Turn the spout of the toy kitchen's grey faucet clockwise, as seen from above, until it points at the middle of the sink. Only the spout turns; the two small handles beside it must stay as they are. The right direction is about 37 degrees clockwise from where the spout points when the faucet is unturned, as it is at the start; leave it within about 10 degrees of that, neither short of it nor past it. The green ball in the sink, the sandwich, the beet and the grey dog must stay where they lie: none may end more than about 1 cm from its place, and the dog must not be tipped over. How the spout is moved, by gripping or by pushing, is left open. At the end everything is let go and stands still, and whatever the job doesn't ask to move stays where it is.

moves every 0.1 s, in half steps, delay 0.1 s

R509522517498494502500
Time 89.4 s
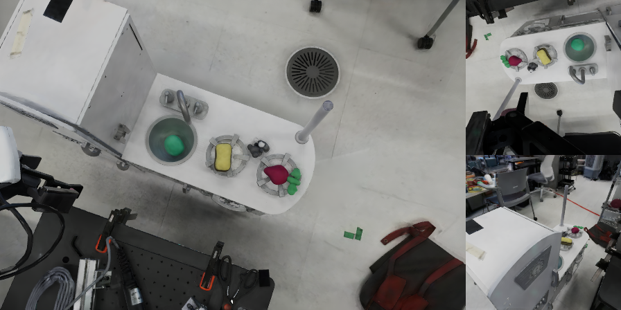C580 R433667269527596509417519552086e416590144

R515546531498490502500
R531586561495480506500
R545616580495474506500
R558636595493470507500
R559646602491468507500
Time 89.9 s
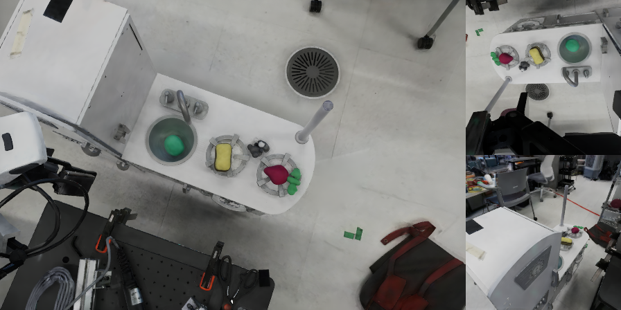C580 R436678276524597509412517544086e419588153

R557648603491468507500
R553644607491466507500
R550640611491466509500
R550640613493466509500
R550642615493466509500
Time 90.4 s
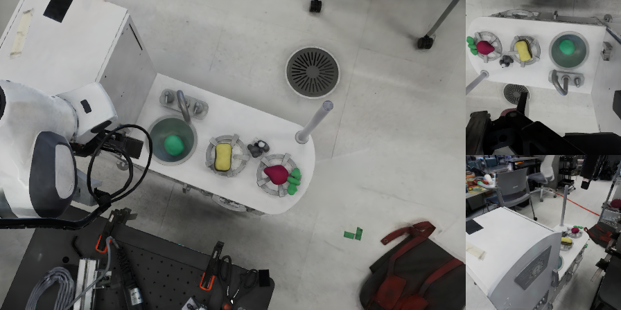C580 R445705292517598508404515525086e432588180

R550646615493466509500
R548648613493466509500
R548650613495466510500
R548652611495468510500
R549654609495468508500
